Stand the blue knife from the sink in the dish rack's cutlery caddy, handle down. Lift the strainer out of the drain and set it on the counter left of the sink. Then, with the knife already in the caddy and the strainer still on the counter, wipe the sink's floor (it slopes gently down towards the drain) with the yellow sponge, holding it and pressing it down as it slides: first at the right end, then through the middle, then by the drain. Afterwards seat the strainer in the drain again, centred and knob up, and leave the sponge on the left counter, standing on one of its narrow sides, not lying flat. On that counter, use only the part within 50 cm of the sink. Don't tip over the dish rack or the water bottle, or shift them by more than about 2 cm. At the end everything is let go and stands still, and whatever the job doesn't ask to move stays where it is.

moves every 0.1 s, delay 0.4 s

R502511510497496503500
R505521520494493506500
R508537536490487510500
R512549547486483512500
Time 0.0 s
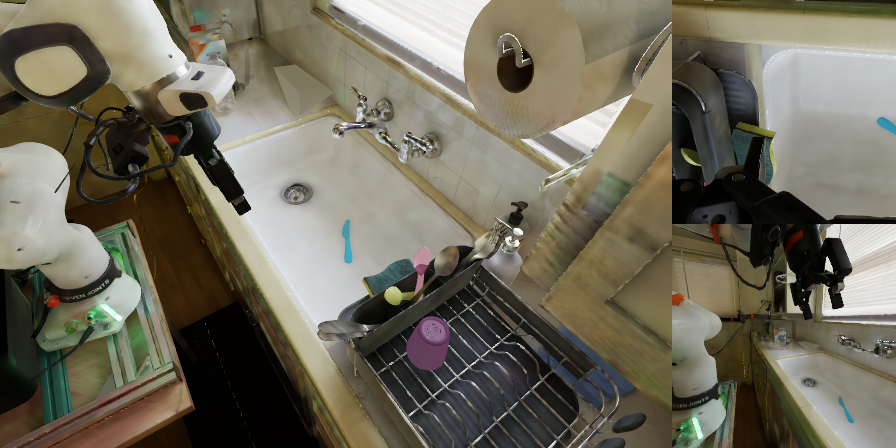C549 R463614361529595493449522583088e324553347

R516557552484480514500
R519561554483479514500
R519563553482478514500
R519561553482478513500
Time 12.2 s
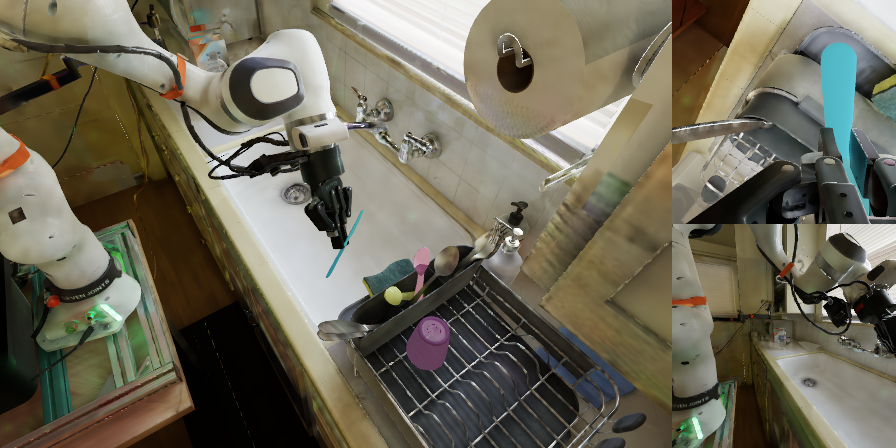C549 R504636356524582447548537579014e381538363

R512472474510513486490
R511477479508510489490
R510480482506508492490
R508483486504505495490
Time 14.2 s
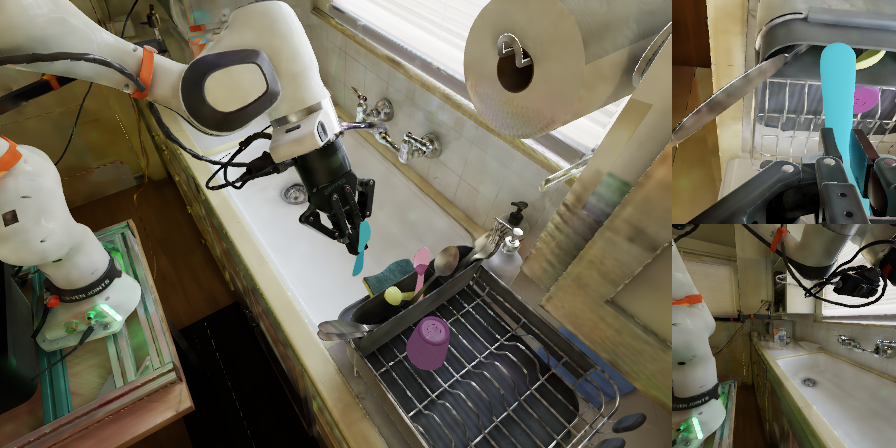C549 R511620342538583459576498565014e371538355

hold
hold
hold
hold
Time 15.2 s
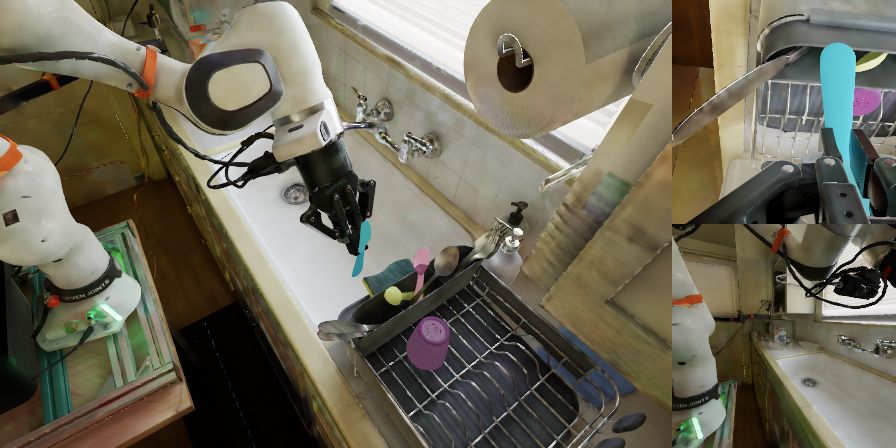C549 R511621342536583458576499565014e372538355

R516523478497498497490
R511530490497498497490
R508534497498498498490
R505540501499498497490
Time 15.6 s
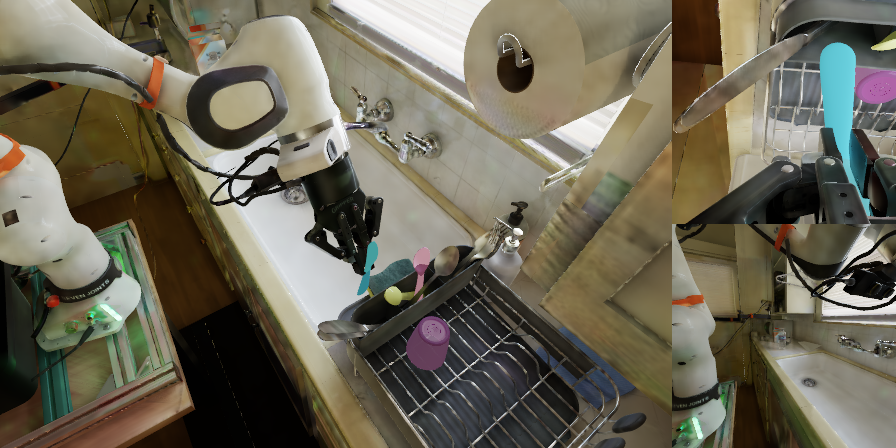C549 R513622334536583457577500564014e375538355

R502546503500498497490
R500545503500499497490
R498542503500499497490
R498534503500499497490
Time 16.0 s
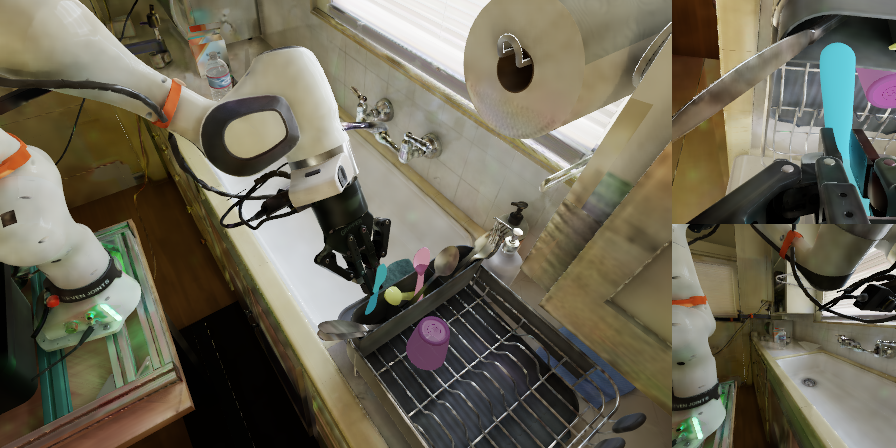C549 R516629330536582456576501564014e381538358

R499527503501499497490
R498521502501499497490
R498517502502499497490
R498514502502499497490
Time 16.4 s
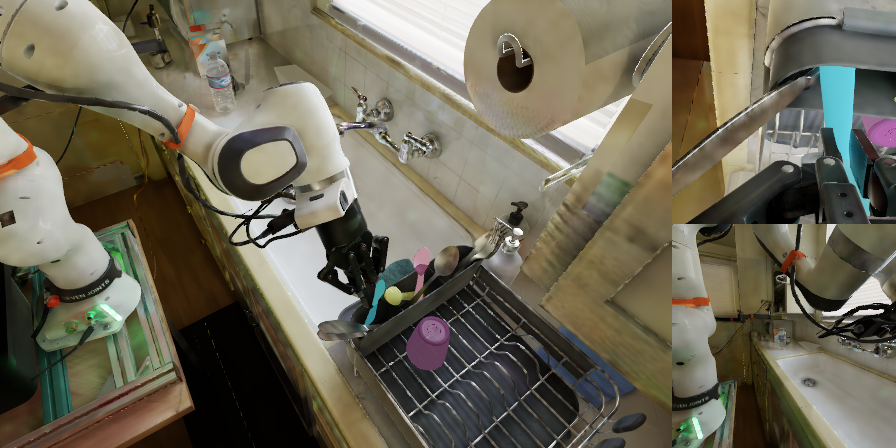C549 R517641331536582455576502565014e387539361

R497512502502499497490
R497509501502499497490
R497508501501498497490
R497506501501498497490
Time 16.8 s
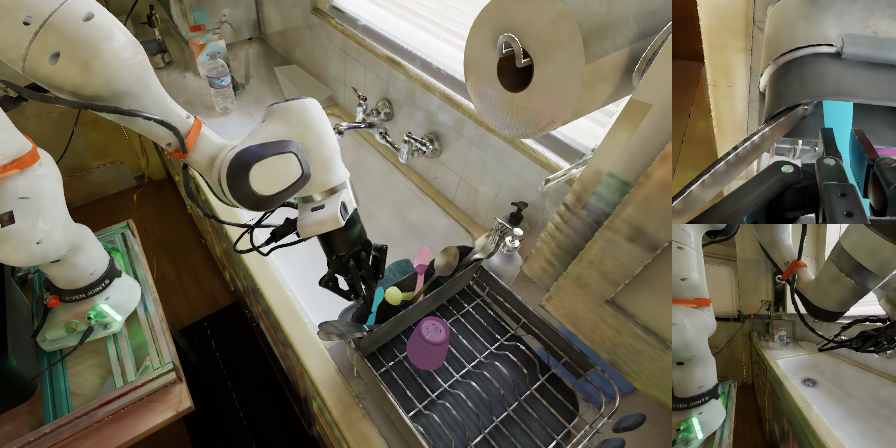C549 R517647331536581454576502564014e390539363

R497506501502498497490
R496506501502499497490
R496506501502499497490
R496505501
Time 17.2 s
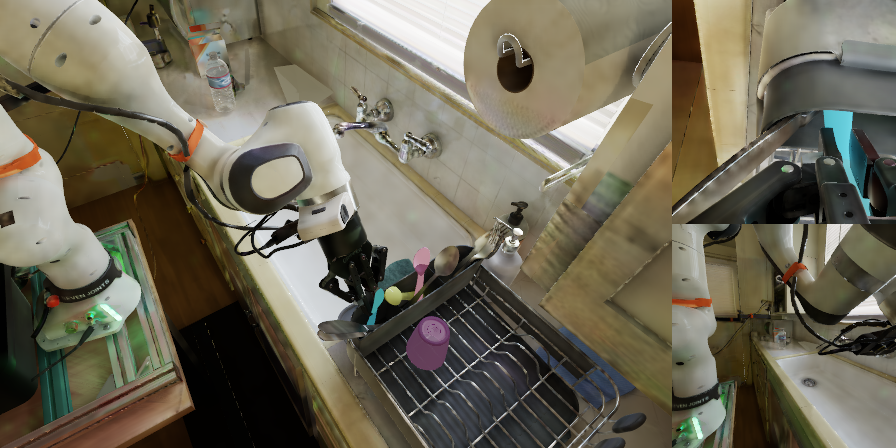C549 R517648331536581454576502564014e391540364

R497503502
R498500502
R499498503
R500497502
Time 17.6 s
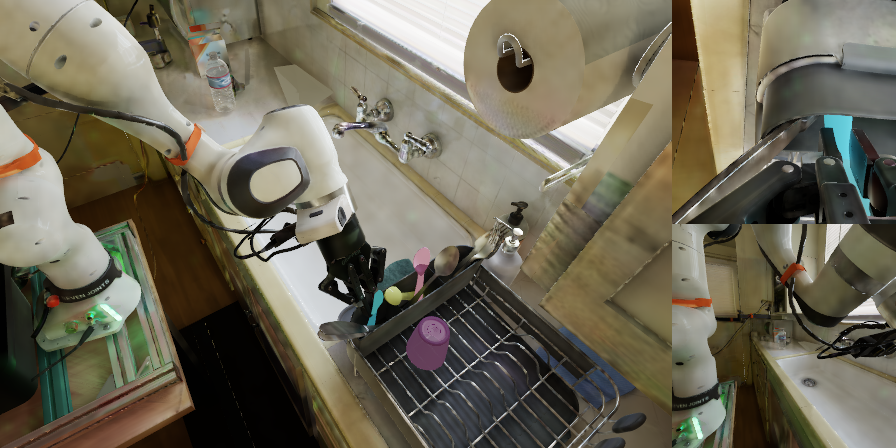C549 R517649331538581455576500565014e391540363

R499497502
R499497500
R499497499
R498498499
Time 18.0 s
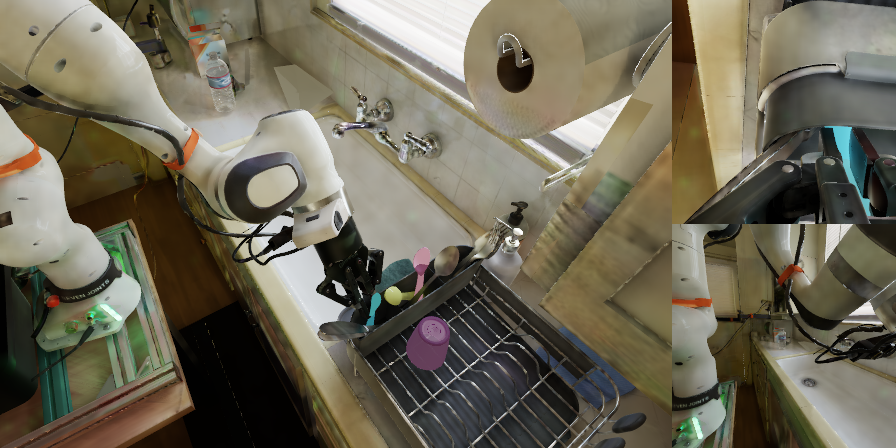C549 R516650331539581456576499565014e391540363

hold
hold
hold
hold
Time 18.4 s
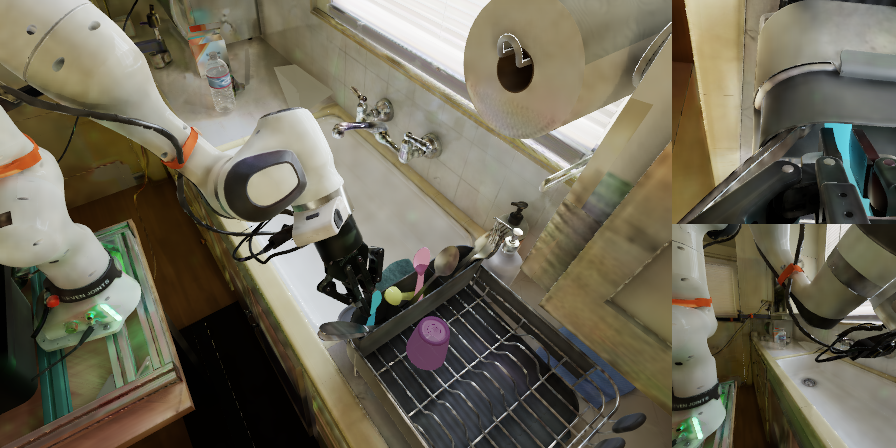C549 R517649332539581456576499565014e391540363

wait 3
R500500499500500501518
R500500500500500501518
R501500500500500501518
R501500500500500500510
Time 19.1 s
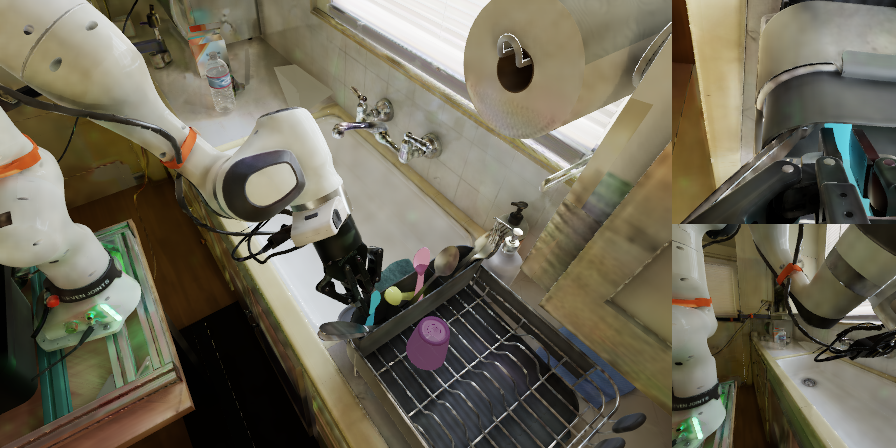C549 R516649332539581456576498565014e390540363

hold
hold
hold
hold
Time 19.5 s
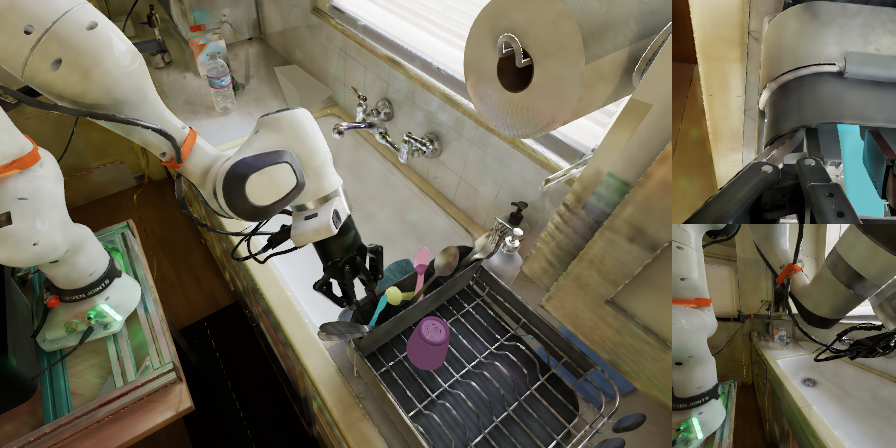C549 R516649331539581456576499565031e390540363

hold
hold
hold
R495487507
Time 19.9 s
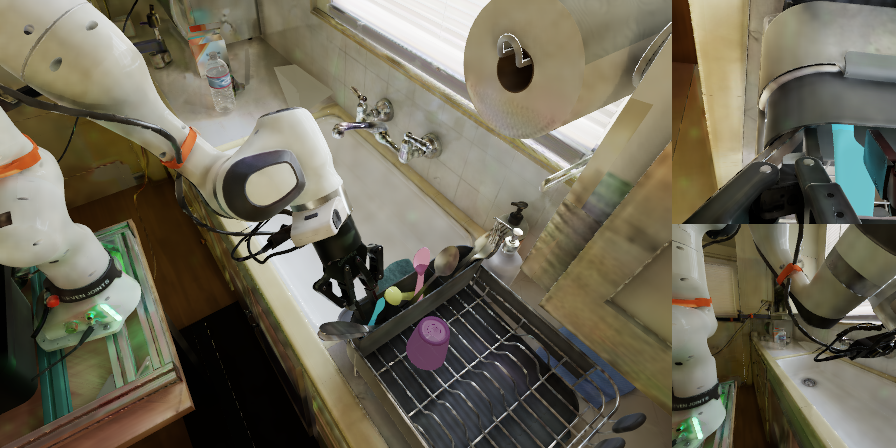C549 R516649331539581456576499565032e390539363

R489475514500499500500
R483470524499492503500
R479471533498485506500
R475488544498478509500
R473505552498475511500
R474526561498473512500
R476539566498473512500
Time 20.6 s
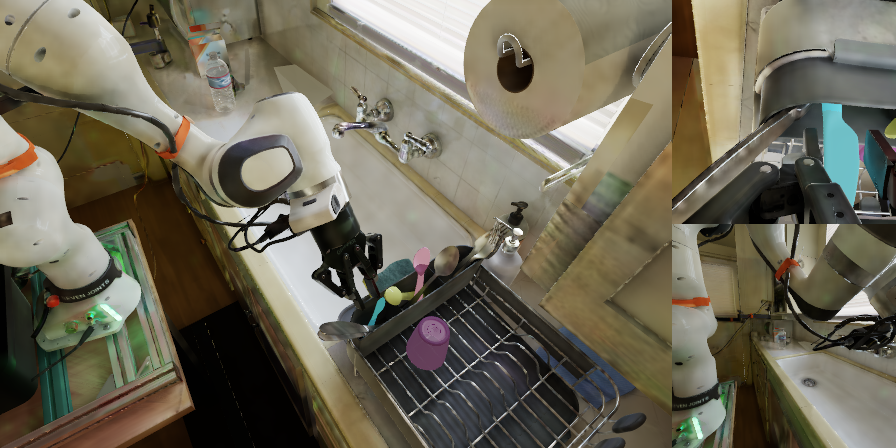C549 R516645334540580456575500566032e387539362

R480549569498473511500
R484553570498472511500
R488556568498472510500
R492558567498472510500
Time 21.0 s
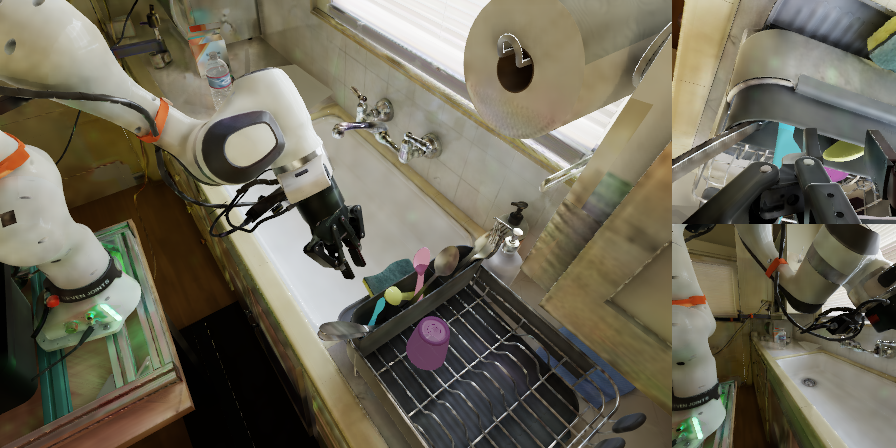C549 R510643349542583463554510584032e379538359

R493558566499472510500
R494557566499472509500
R493555564498471509500
R492553563498471508500
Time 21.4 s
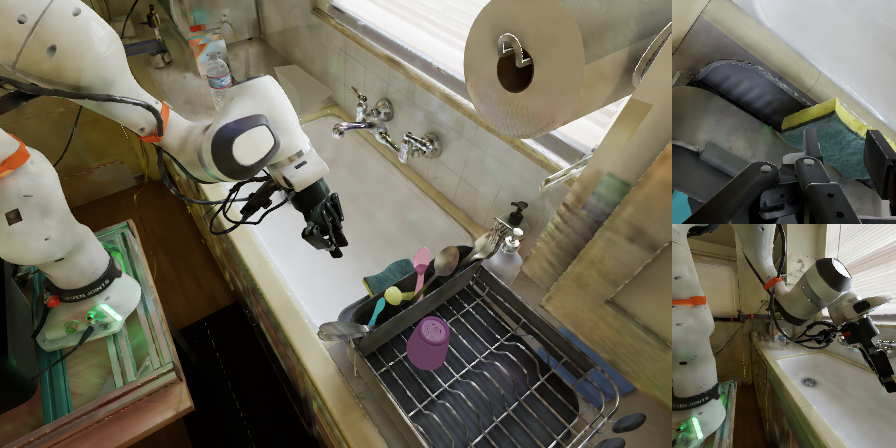C549 R504656370542586472527517595032e382538362

R491551563499471508500
R492549562499471507500
R491548562499471507500
R491548563499471506500
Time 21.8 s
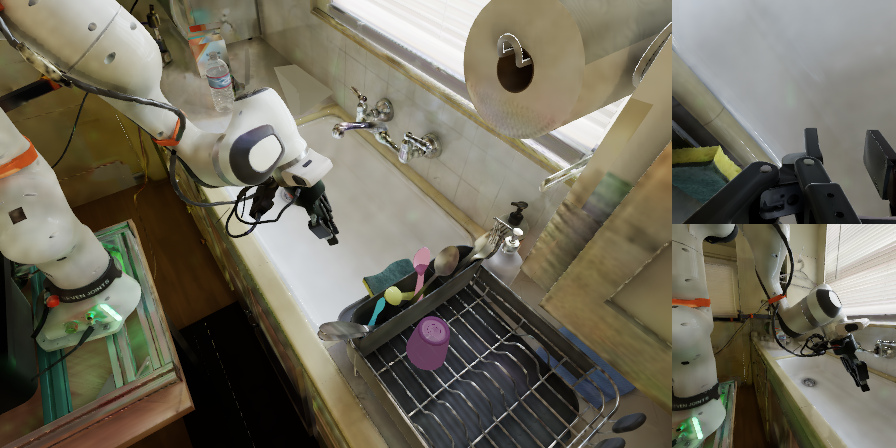C549 R500670389540590483496521598032e391540371

R489548564500471506500
R487548564501471506500
R486547563501471506500
R485546562502471506500
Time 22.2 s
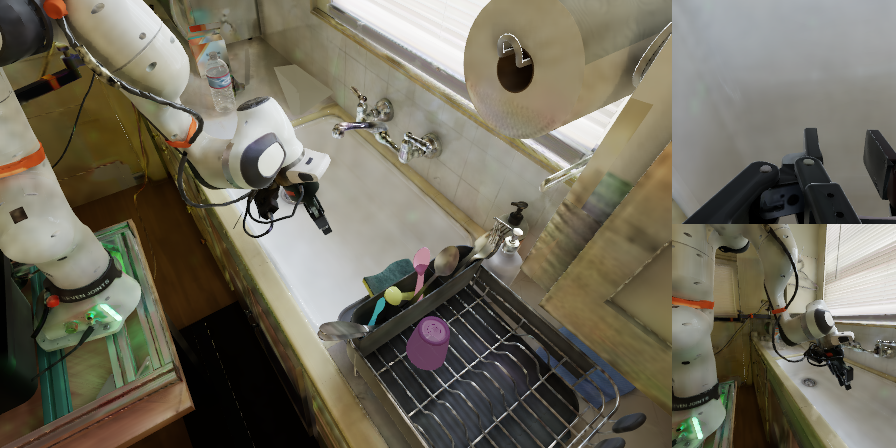C549 R496681405537593491470521593032e398543378

R485545562503471505500
R484544563503471505500
R484542564504472506500
R483541565505472506500
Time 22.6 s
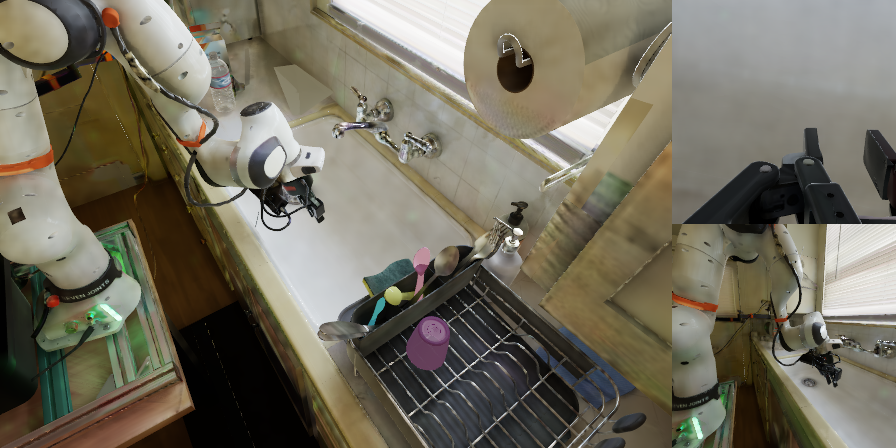C549 R489694427531595502439518577032e407549387

R484539566506472506500
R484538565506472506500
R483537565506472506500
R482536565506472506500
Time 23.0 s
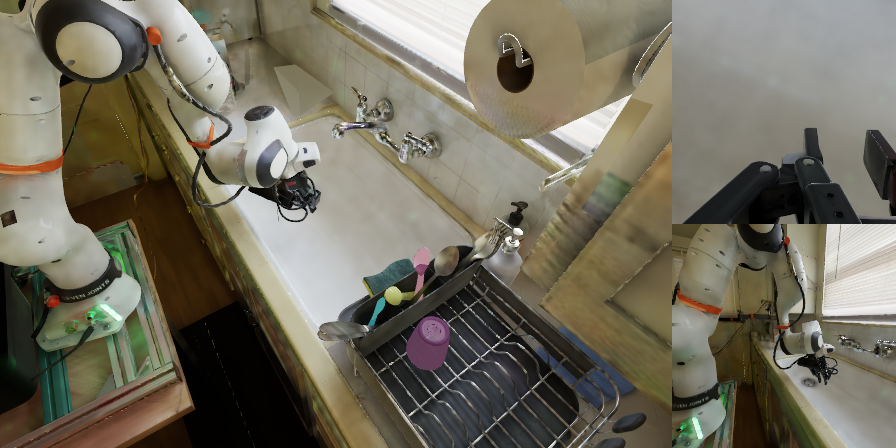C549 R482704445523597511417514555032e415556391

R483534562506474506500
R483533559506475506500
R486529549505479506500
R489526541505483505500
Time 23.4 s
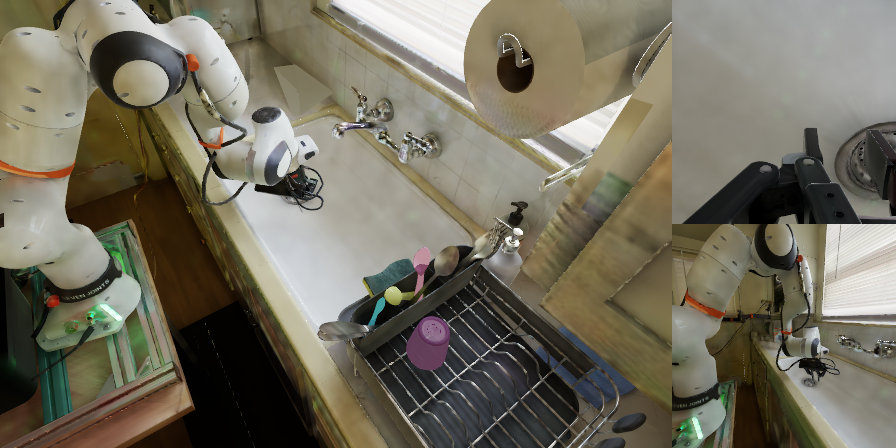C549 R475712464513597521404507527032e425564392

R493522531504488504500
R494519524503491504500
R496515515502495503500
R498512509501498503500
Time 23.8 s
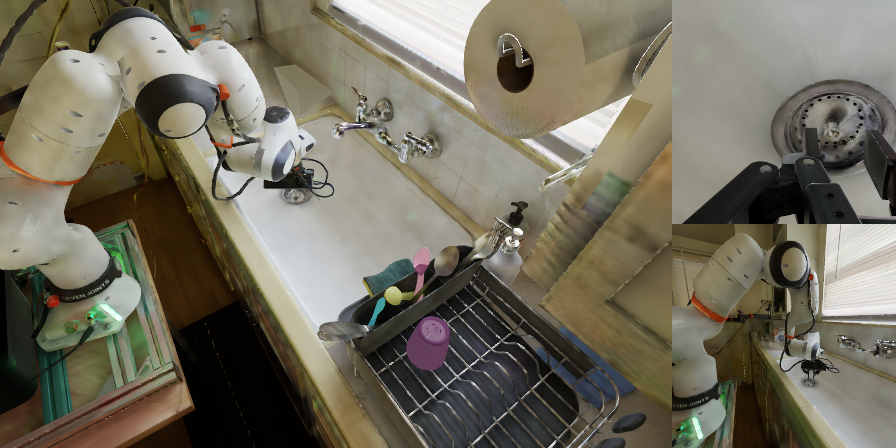C549 R469718479503596527400502502032e433574392

R499510504
R499509502
R498509501
R498509501
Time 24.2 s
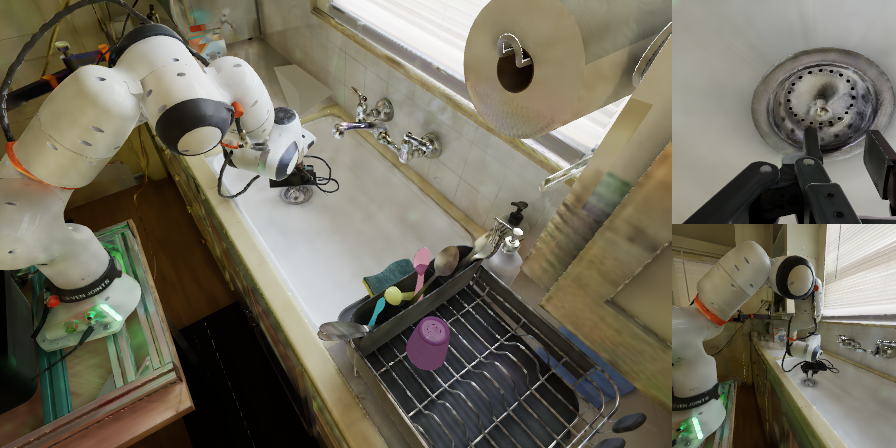C549 R467721486498596529400501492032e437580391

R498508501
R499506501
R500503501
hold
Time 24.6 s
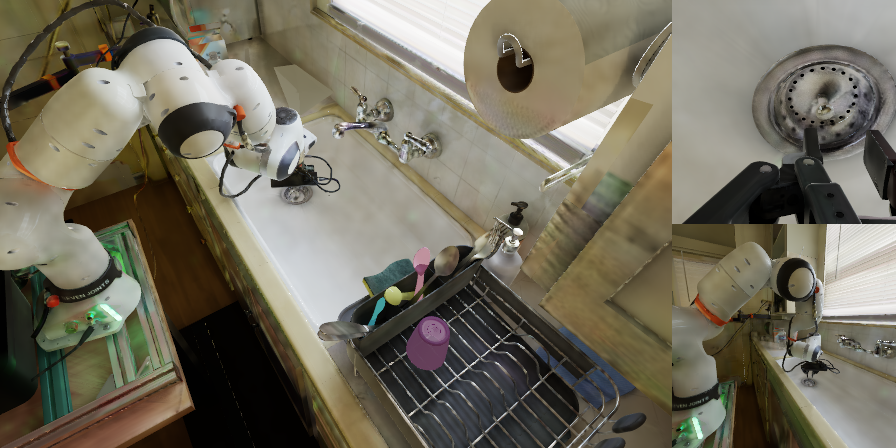C549 R467722487497596529400500491032e438582391

hold
hold
hold
R499499498
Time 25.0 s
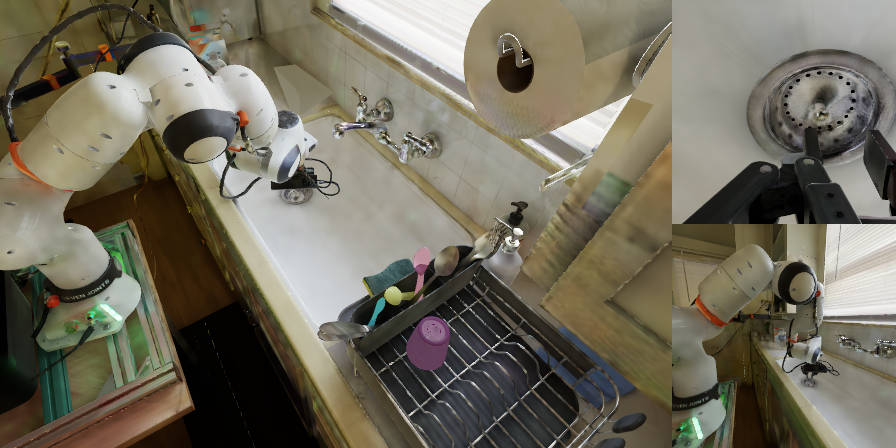C549 R467724487496595530400498492032e439584391

R500499498
R500499498
R500499498
R499499498
hold
R499510504
R499518509
R500521510
R501526513
R502527514
R503525513
R504523512
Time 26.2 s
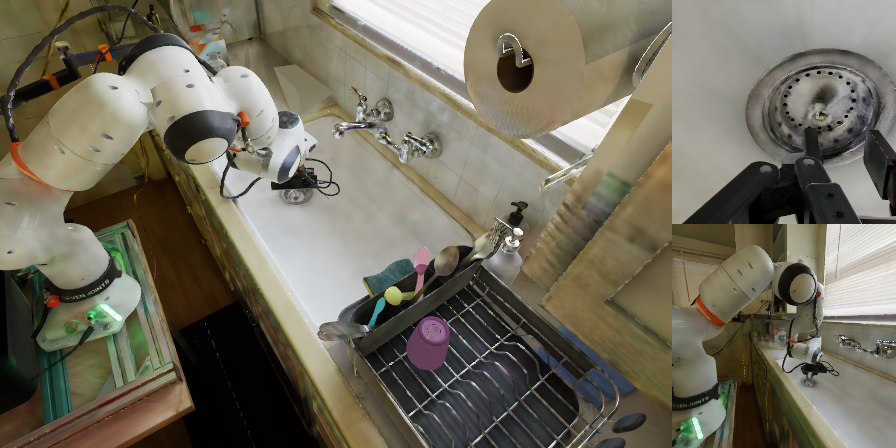C549 R467724487496595530400498492032e439584391

R504520511
R504518510
R504514509502501498500
R504513509502501498500
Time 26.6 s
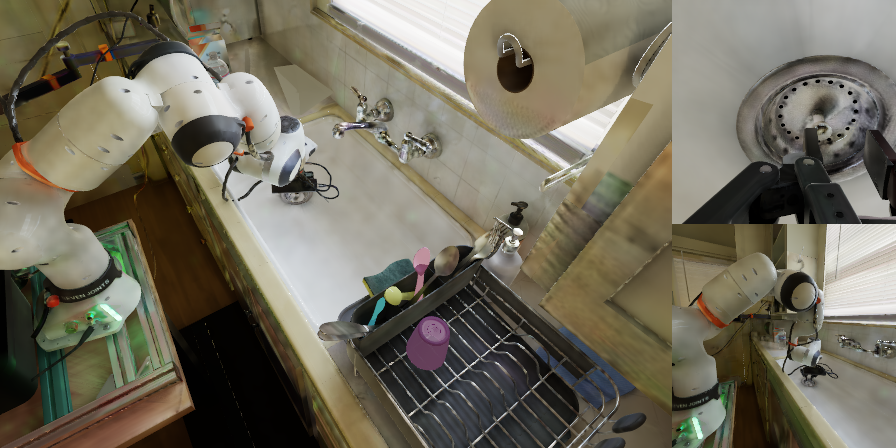C549 R466730489495596528400497491032e440589395

R504514509502501498500
R503513509502501498500
R503513509502501498500
R503511509503501498500
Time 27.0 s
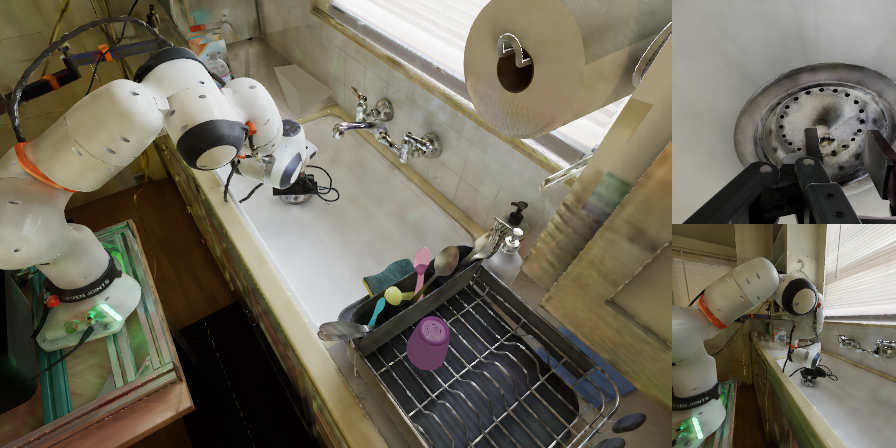C549 R466734489494596528400497491032e441592396

R503509508503501498500
R503508508503501498500
R503507507502500498500
R503506507502500498500
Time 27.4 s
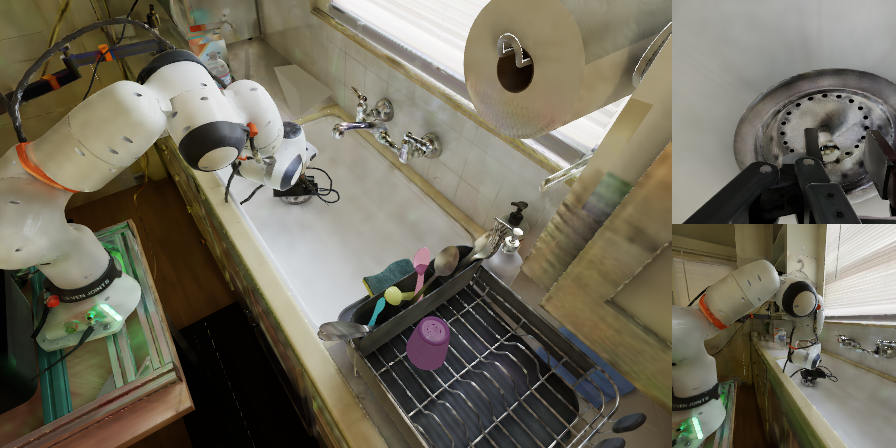C549 R466735490494596528400497491032e441593397

R502506507502500498500
R502506506
R501505505
R501503503
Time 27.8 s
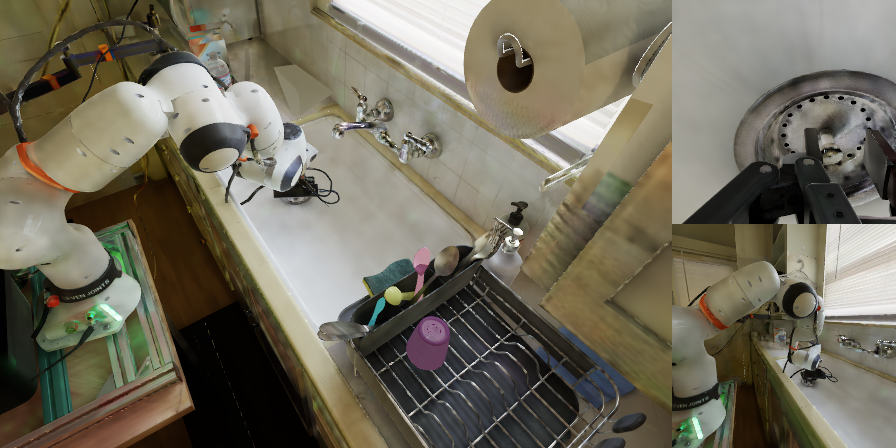C549 R466736490495596528400497492032e441594397

hold
hold
R500498499
R500498498
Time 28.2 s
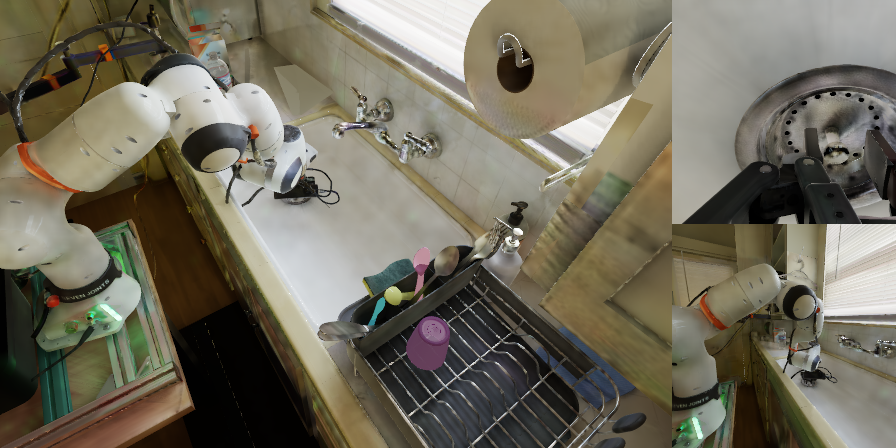C549 R467738492496595530400498491032e441596399

R499498498
R499498498
R499498498
R499498498
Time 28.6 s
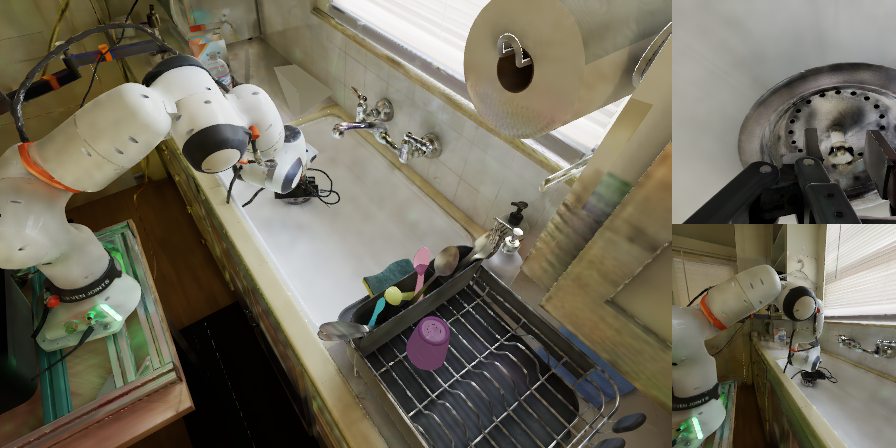C549 R467738492496595530400499491032e441596399

R499498498
R499498498
R499498498500500500468
R499498498500500500468
R499498498500500500471
R499498498500500500481
R499498498500500500487
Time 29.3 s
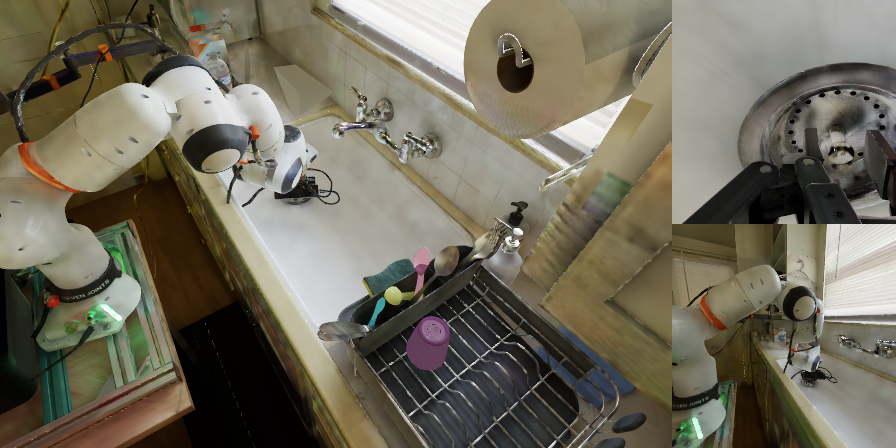C549 R467738492496595530400499492030e441596399

R499498498500500500487
R499498498500500500487
R500499499
hold
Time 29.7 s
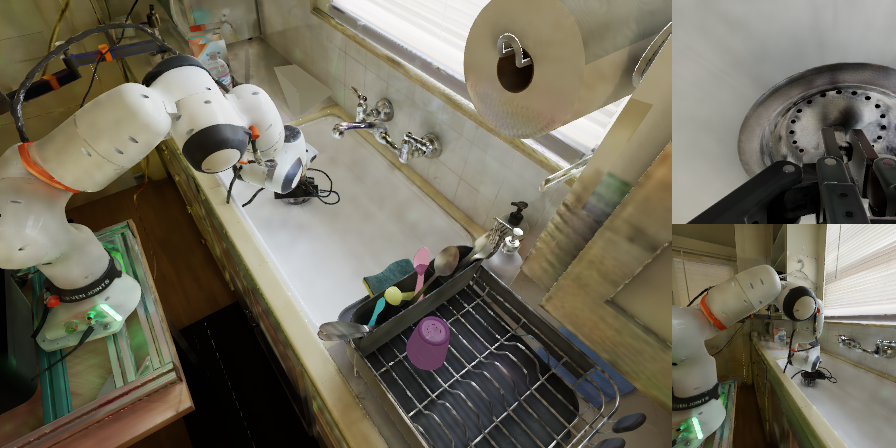C549 R467738492496595530400499492013e441596399

hold
hold
R500484500
R500468500
R500444502
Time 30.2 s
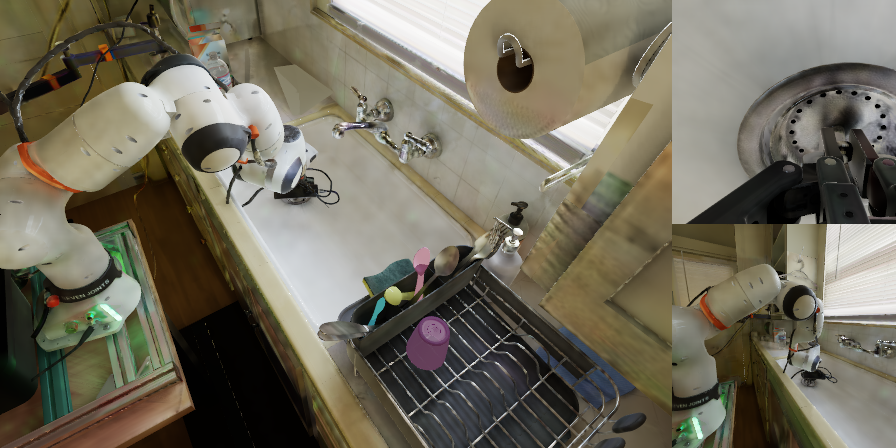C549 R467737492496595530400499492013e441595398

R499426503
R498416504
R497412505497499501490
R494412507496498501490
R492414508497497501490
R486418512497496502490
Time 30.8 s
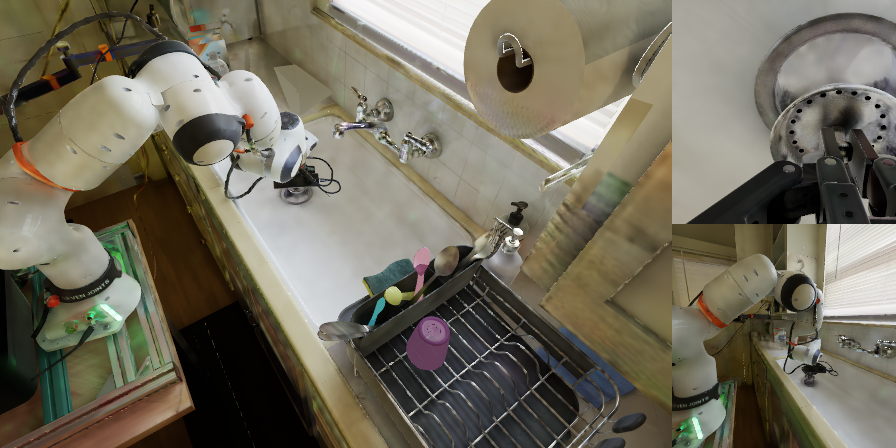C549 R469724494498594533400500492013e439587395

R482422515498495502490
R471434524498494502490
R462445532499492502490
R451459542499491502490
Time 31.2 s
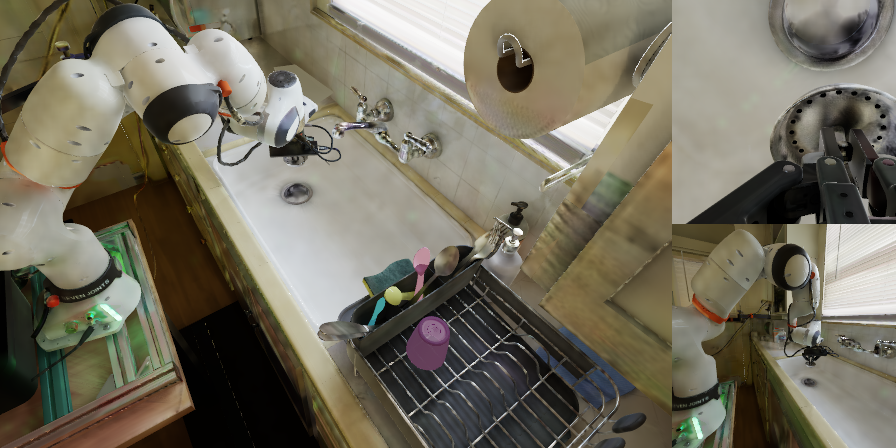C549 R468698498498595531400501493013e433572389

R444469549499490502490
R441476553499490502490
R442479556500491502490
R452489550500492502490
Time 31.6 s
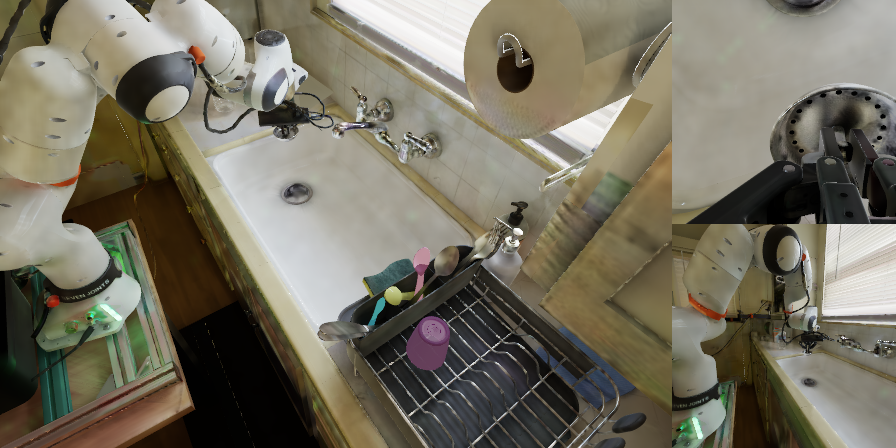C549 R460679505497595530401501488013e425563388

R462498543500493502490
R478512531499494503490
R490523524499495503490
R499527519500496503490
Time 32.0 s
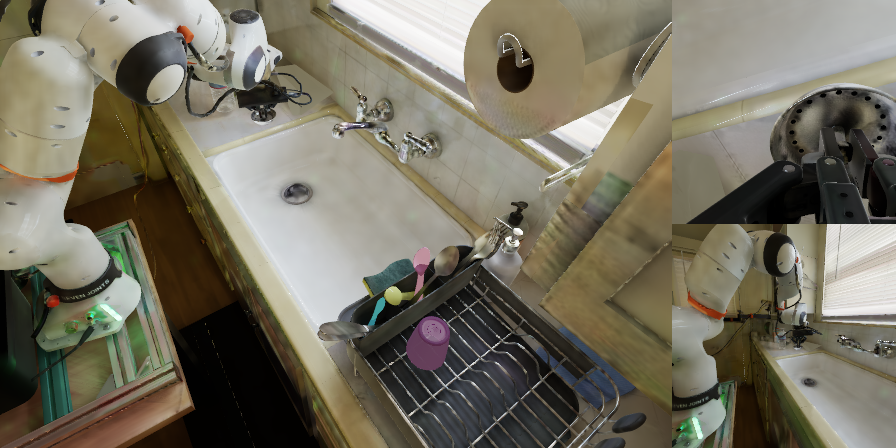C549 R442674518494595529403501477013e420561395

R504527517501497503490
R505521517501498502490
R505515518502498502490
R504510519503498501490
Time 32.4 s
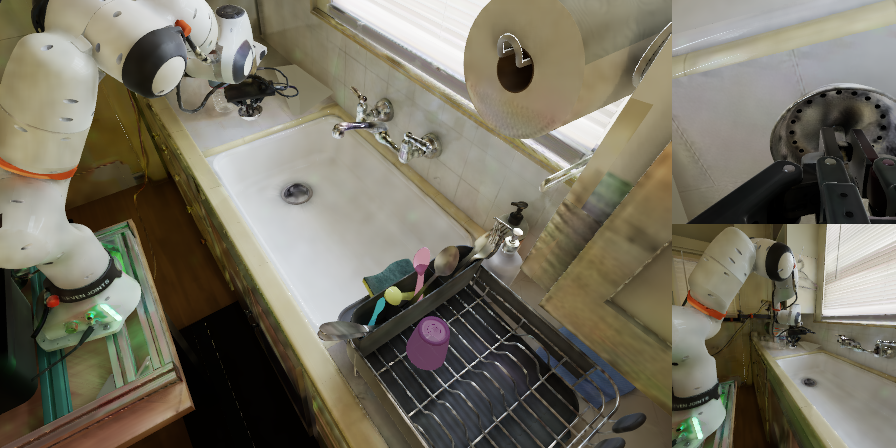C549 R432676524493596528404501472013e419563400

R503507519503498501490
R503504519503499501490
R503502518503499501490
R503501518502499501490
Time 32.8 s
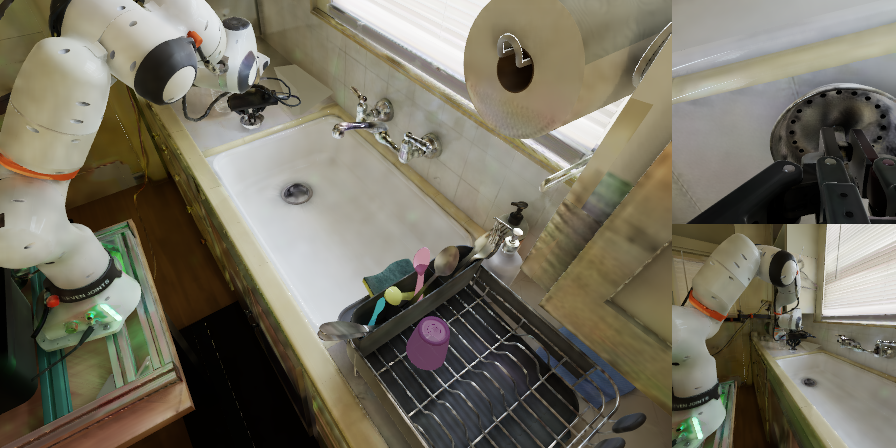C549 R433683523491596526404499471013e421566402

R503501517
R502501517
R502501516502499502490
R502501515
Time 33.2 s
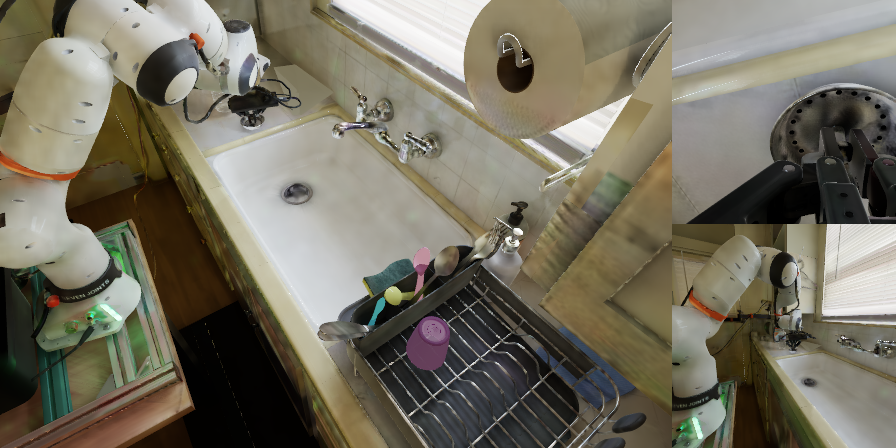C549 R433684524491596526404499471013e421567403

R503501511
R502501506
hold
R499501498
R498501496
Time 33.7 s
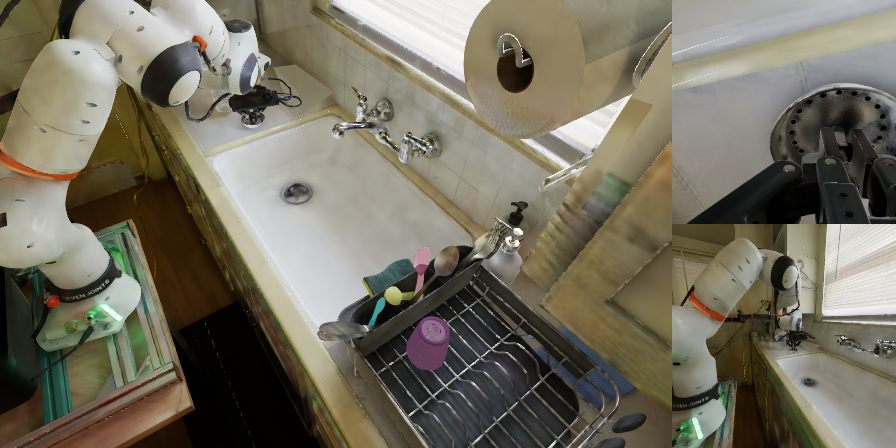C549 R433684527491596528404499470013e422569404

R498501495
R498501495
R498501495
R498501496
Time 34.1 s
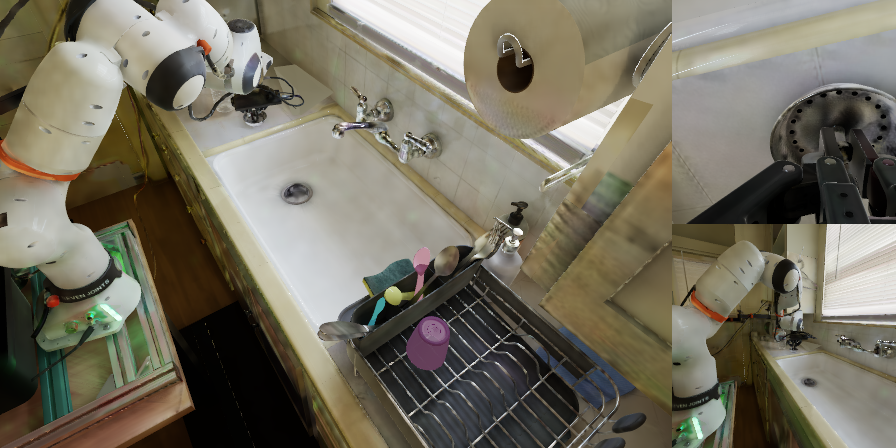C549 R434684529490595529405499470013e423571405

R498501496
R498501496
R498501496
R498501496499500500517
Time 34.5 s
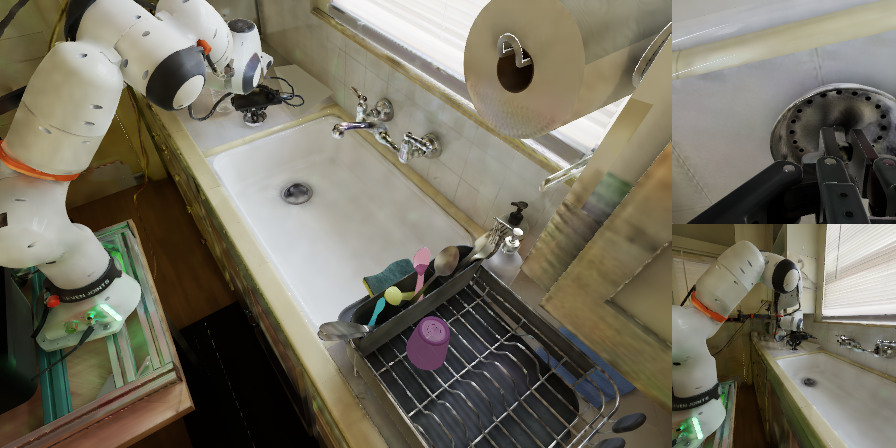C549 R434684529490595529405499470013e423571405

R498501496499500500517
R498501496500500500517
R501497501502500499509
R503495504
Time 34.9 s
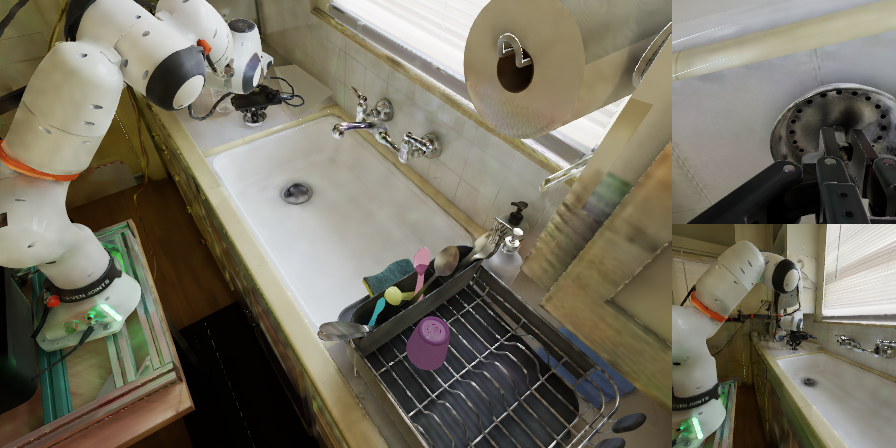C549 R434684529490595529405499470013e423571405

R503495504
R503495504
R503495503
R503496501
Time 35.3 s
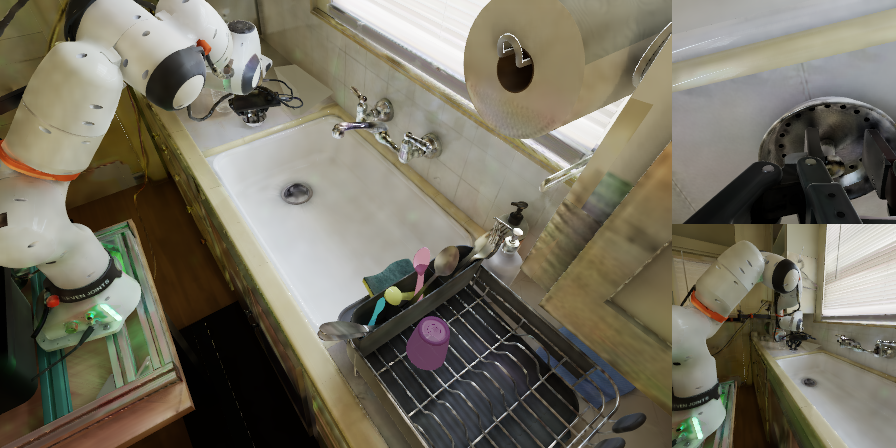C549 R432686527489596526405497469030e423570405

R502497500
R502498498
R501483498499501499500
R501468498499502498500
R506458491496507494500
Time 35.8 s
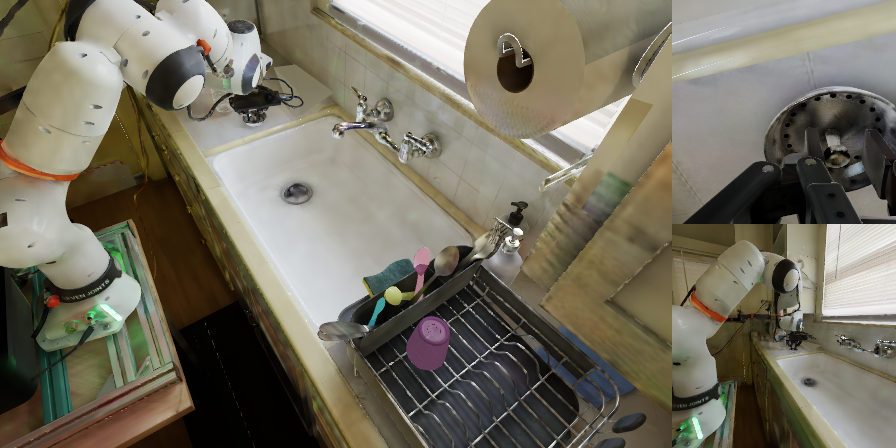C549 R433685528489595529405498470030e423570405

R508453482493512490500
R519460462489517487500
R529468447486520484500
R540480433485522482500
